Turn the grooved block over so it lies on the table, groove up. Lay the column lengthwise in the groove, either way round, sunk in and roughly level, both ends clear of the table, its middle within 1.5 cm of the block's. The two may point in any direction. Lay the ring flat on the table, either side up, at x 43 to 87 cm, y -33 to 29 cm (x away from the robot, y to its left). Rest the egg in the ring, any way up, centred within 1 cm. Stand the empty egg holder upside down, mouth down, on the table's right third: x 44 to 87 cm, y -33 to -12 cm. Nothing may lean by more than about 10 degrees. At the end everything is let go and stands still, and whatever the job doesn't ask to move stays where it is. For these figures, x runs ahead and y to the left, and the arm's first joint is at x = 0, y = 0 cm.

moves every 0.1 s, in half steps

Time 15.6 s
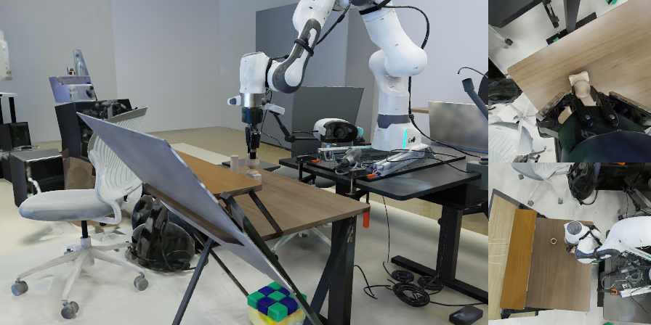C513 R508580602500600499516499401041e592438633

R503498500500500500460
R503498500500500500460
R503498500500500500460
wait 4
R503490500
R502482501
R502458501
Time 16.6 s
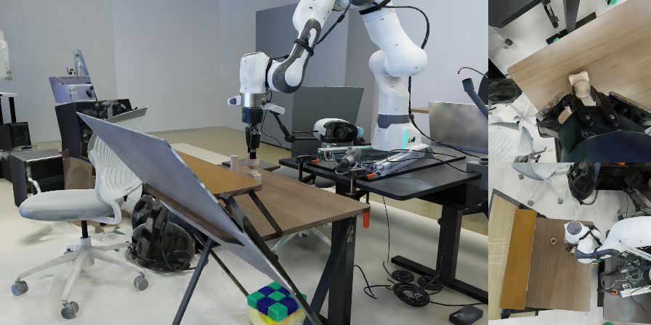C513 R508579602500600499515499401041e593437633

R502434501
R490406497501490498490
R484388495502480497490
R459400488502462497490
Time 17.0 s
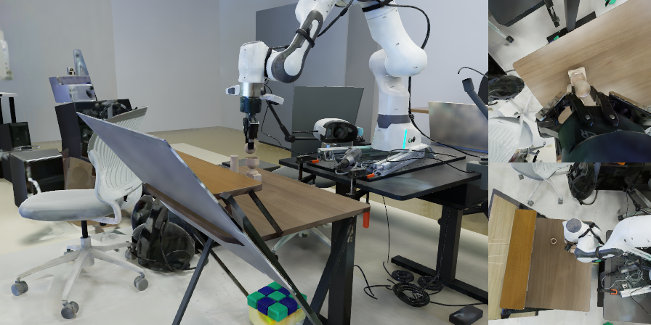C513 R506569601498600499519499402041e596434634

R435422482502446497490
R406486474502434497490
R383546470504426495490
R372608472504422495490
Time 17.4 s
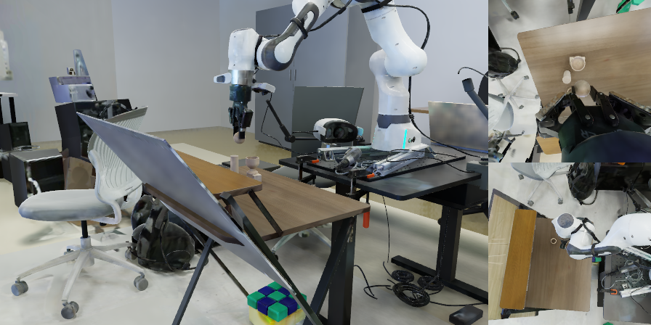C513 R497561596497600498543500410041e595435634

R366650472505422494490
R378654477505430494490
R391638480502438494490
R413598484501452496490
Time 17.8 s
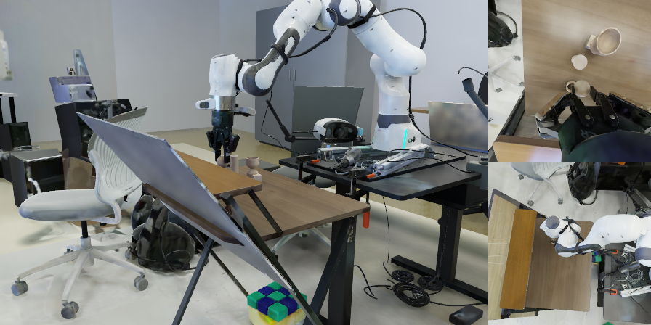C513 R482583591499600499573500432041e578456631

R431562491501464496490
R450528498502478497490
R465508505502486497490
R477500510502492497490
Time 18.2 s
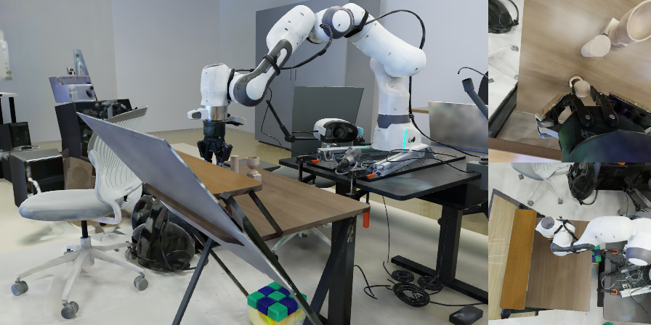C513 R476589589499600499580500439041e574466630

R486498512502494497490
R490500513502494497490
R492502514502494497490
R491504511
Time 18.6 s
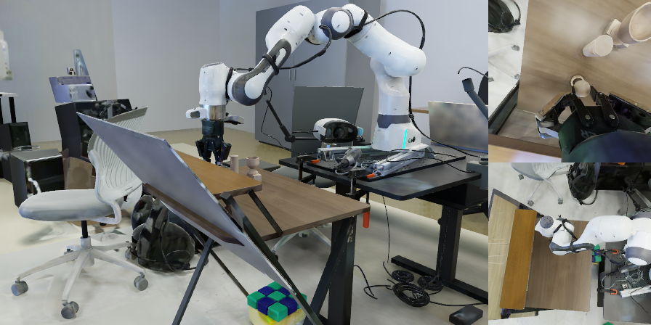C513 R475588590500600500581500441041e573467630

R494504508
R495504503
hold
hold
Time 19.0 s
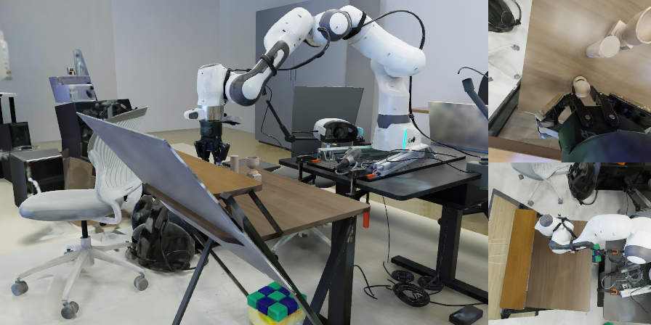C513 R474589591500600500581500442041e572468631

R502498497
R504498498
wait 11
R503498502
R502498504
R502498504
R500496503
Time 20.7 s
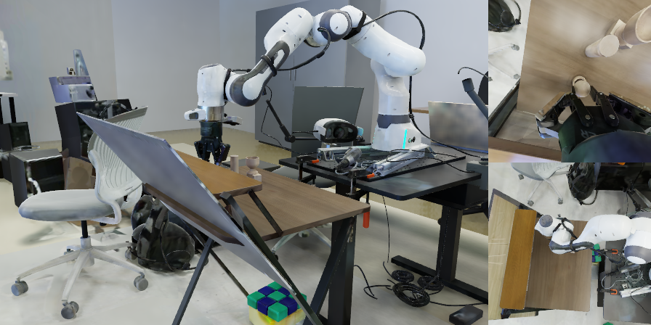C513 R474589591500600500581500442041e572469631

hold
hold
hold
hold
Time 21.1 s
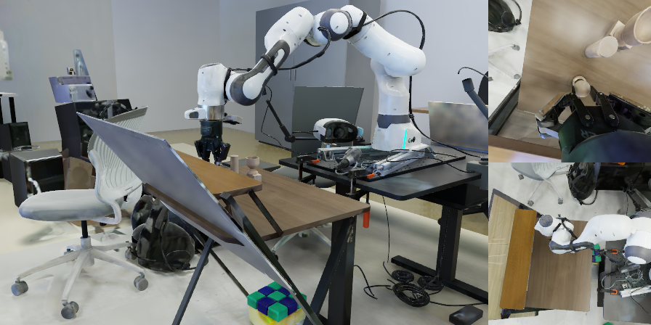C513 R474589591500600500581500442041e572468631

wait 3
R498510499
R497518498
R495526496
R494534495
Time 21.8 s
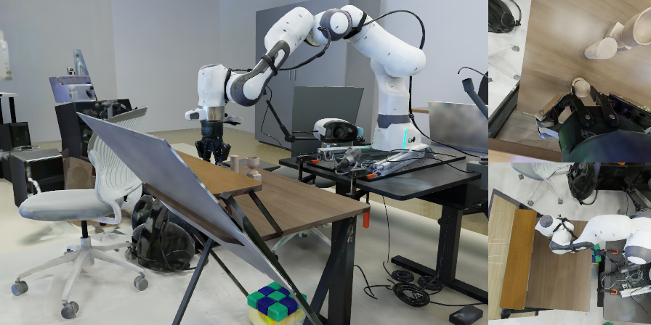C513 R475589591501600500581500442041e572468631

R492534494
R489532494
R485528493
R485522493
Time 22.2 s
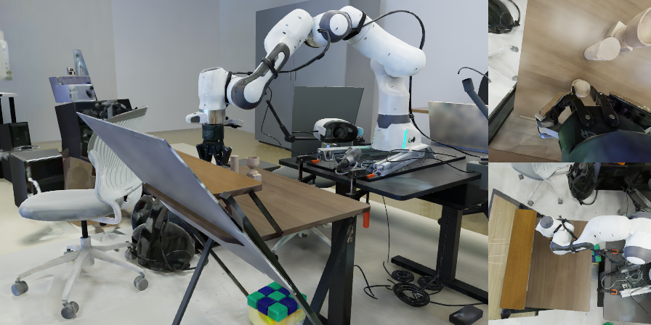C513 R476592591502600501581499442041e572469630

R483516492498500503540
R483514492498500503540
R483504492498500503540
R483496492498500503540
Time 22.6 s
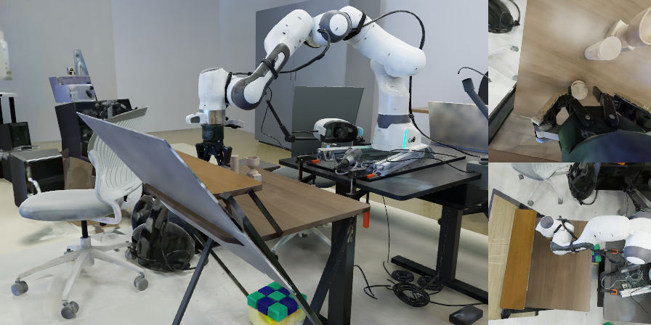C513 R475592591501600501581499442061e572469630

R488470493500496503532
R492444494502492504524
R504416498510478510515
R519398502519464515507
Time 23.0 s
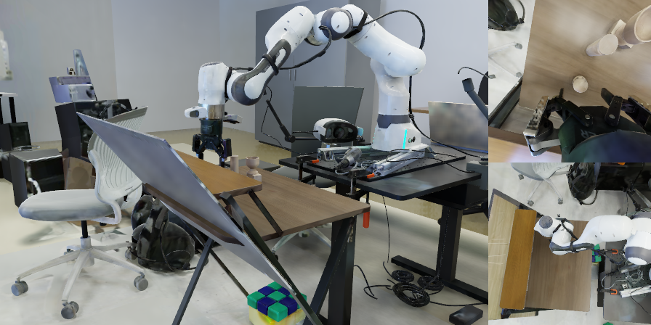C513 R473586590497600502584504445089e574466630

R547410509529448518500
R565430511537438522500
R587454516541432520500
R600472519545430518500
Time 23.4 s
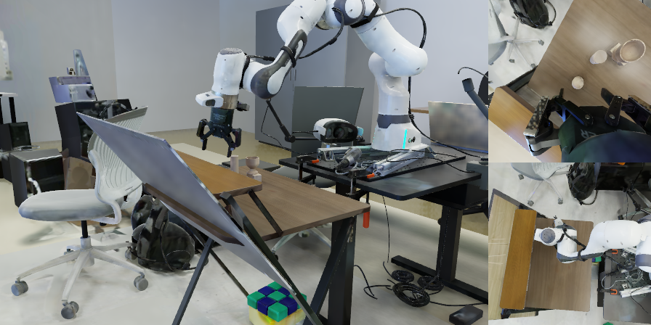C513 R479576590483597518594522473089e582453625

R615478523548430513500
R619476524550432512500
R621472522551434510500
R620468519552438508500
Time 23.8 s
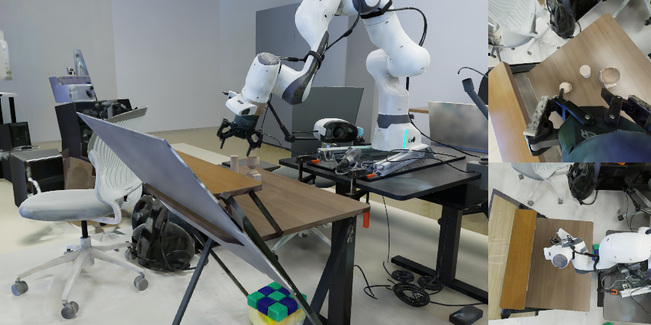C513 R492574592469589533595530509089e592444620

R610468516556440506500
R600470516559444503500
R581476521564448500500
R564482523567450500500
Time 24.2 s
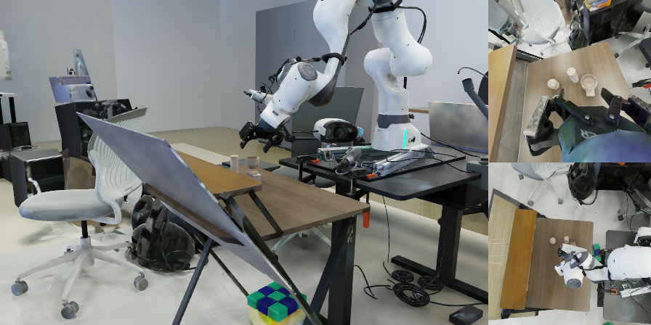C513 R507572594455577546586524545089e602438616

R536502529564456500500
R518518532561460497500
R500524528547470496500
R490526523537478496500
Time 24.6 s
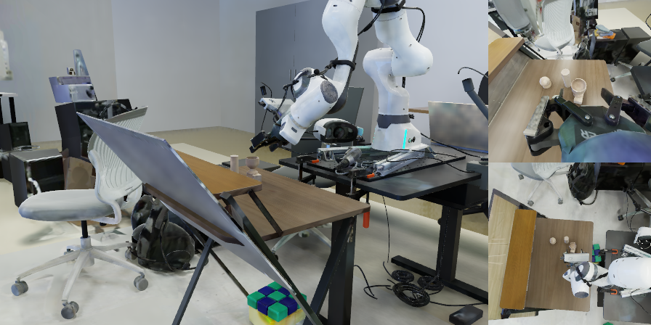C513 R514574599444561556575507566089e605439610

R486516512525486497500
R485506503517492498500
R484498495510494500500
R483494489507494501500
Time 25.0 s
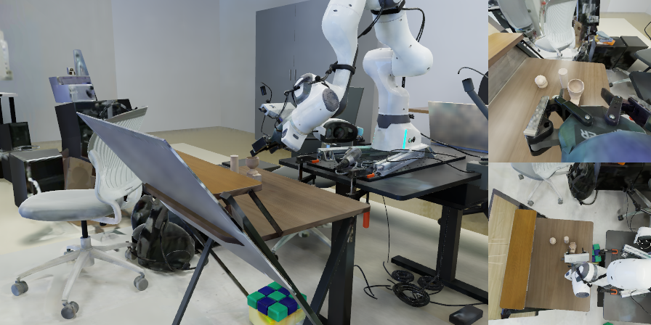C513 R514576601443558558573502569089e604441608

R483494489507496501500
R483496489507496501500
R486498489506496499500
R489502491
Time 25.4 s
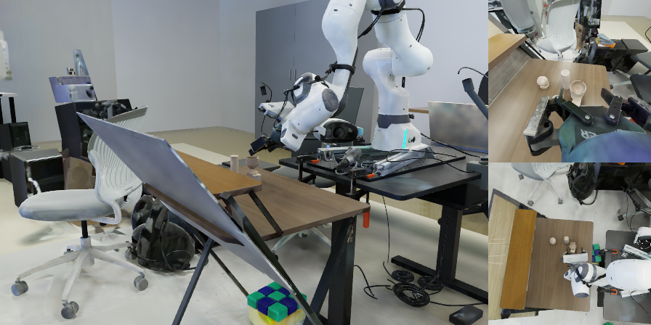C513 R513575600442557558571500570089e604442608

R494504495
R498504499
hold
hold
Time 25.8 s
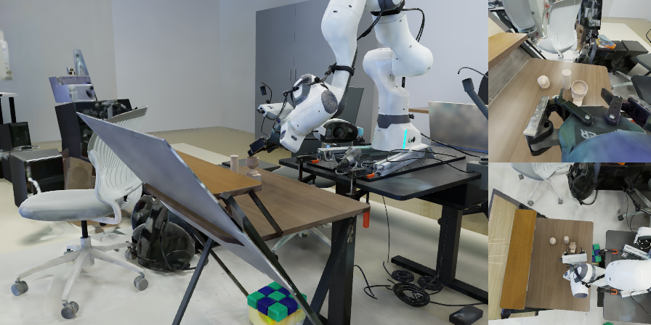C513 R512576600442557559571499571089e603443607

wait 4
R496508505
R491516508
R481536518
R473556524499502502500
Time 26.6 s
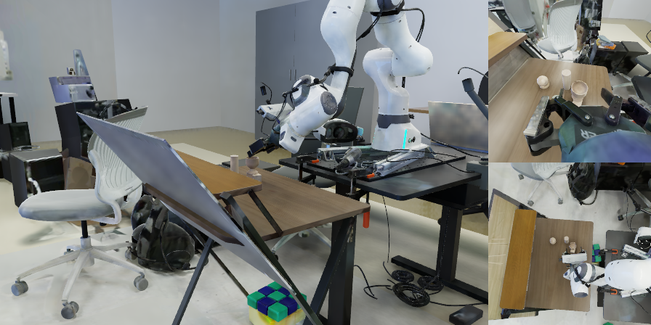C513 R511577601442556559571499571089e602444607

R471560523496502502474
R475558518496502502474
R482544506494500501477
R487528500494500501486
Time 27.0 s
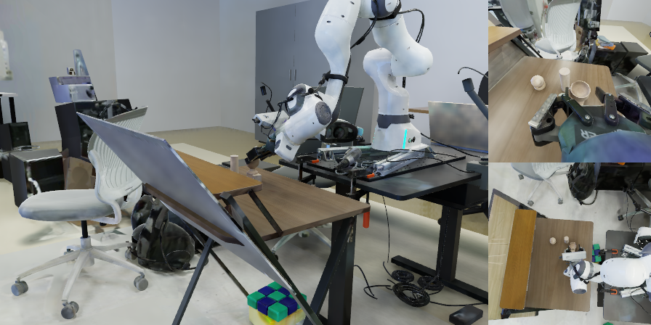C513 R509583604442555561571498570066e599448606

R492516494492500501495
R492510494492500501500
R494510495492500501500
R495510496493500499500
